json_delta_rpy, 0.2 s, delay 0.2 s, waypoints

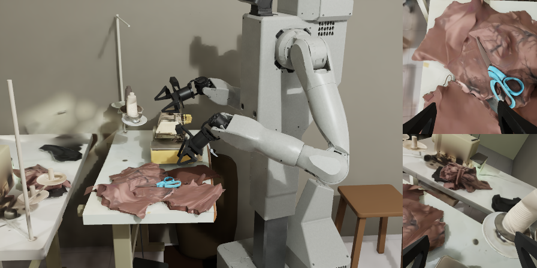R 447 -257 292, 94 -2 -33, 9 -94 33, 89. L 473 104 176, 65 -29 -70, -36 -93 6, 63. Camera 971 1694 886, -32 -88 -34, -94 35 0

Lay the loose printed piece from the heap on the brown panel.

{"right": {"position": {"x": 0.0, "y": 0.0, "z": 2.0}}, "left": {"position": {"x": -11.3, "y": -59.8, "z": -40.0}, "rotation": {"roll": 6.3, "pitch": 9.6, "yaw": -17.0}, "grip": 0.66}}
